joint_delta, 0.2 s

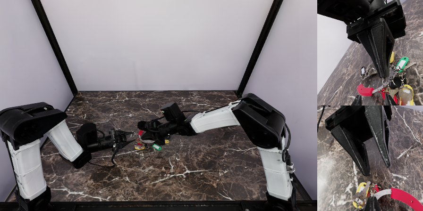R joints 52 121 73 9 -32 -35, 283 66 70, 3 85 -52, 98 7 18, 2. L joints -29 110 22 78 37 45, 283 122 78, 38 -91 -15, -77 -22 -60, 27. Camera -171 2 656, 76 0 -65, -1 -100 0

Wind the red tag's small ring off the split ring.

R506478498518513513498 L500500509487511504499
